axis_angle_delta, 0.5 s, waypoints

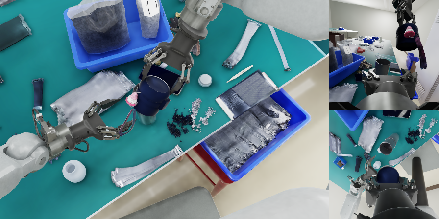R 456 -106 353, -21 57 -79, -62 -70 -34, 75. L 483 -22 218, 20 -95 -23, -95 -24 18, 89. Camera 118 4 1064, 36 -14 -92, -37 -93 0

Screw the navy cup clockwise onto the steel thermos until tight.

right position: 1.3 1.9 -4.8; rotation: -0.65 -0.45 0.62 42.8; gripper: 3.4
left position: 1.3 0.3 -9.6; rotation: 0.77 -0.54 0.35 14.6; gripper: 8.9
